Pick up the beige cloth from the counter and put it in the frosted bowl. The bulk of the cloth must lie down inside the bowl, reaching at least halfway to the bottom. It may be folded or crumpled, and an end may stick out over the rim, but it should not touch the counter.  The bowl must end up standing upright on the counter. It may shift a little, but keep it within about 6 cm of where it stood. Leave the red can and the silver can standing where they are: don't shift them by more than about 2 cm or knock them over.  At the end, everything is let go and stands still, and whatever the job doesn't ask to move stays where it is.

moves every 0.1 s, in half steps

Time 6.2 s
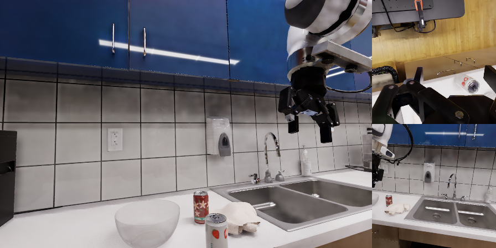C495 R567504349480595475406474476087e620414256

R496512528503510499500
R494526554504520500500
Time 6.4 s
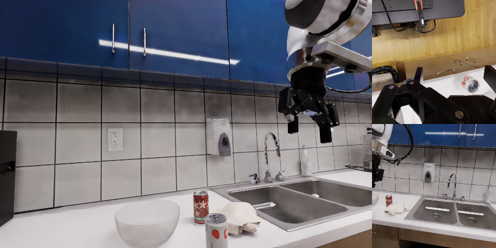C495 R567504350480595476406474477087e620413257

R491538580507528500500
R492534571504526500500
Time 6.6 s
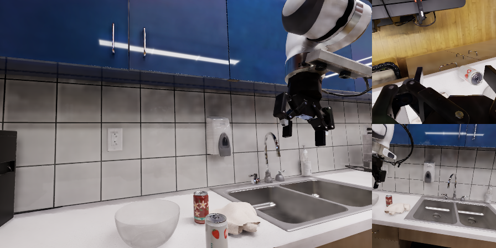C495 R566507355479595479405475482087e618413259

R491536576503528499500
R489536584504532500500
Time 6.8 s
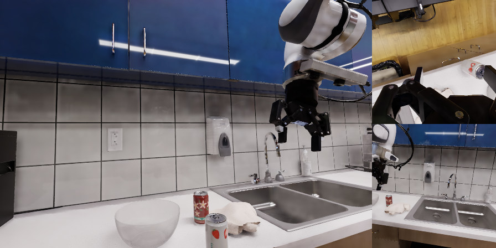C495 R566510360478596481404475487087e617411263

R489536595505536499500
R491528580505528499500
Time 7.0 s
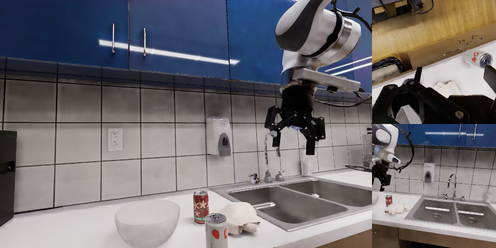C495 R565513365477596485403475494087e615411267

R490532582505528499500
R488534585505532499500
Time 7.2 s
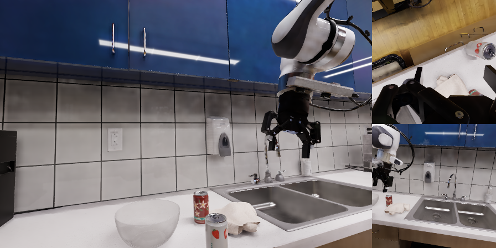C495 R565515370476596487403476499087e613410271

R488540594505536499500
R490532577504528500500
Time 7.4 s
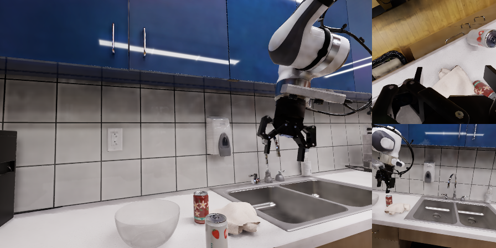C495 R564518376475597491403476506087e611409275

R489538579504528500500
R486540584505530499500
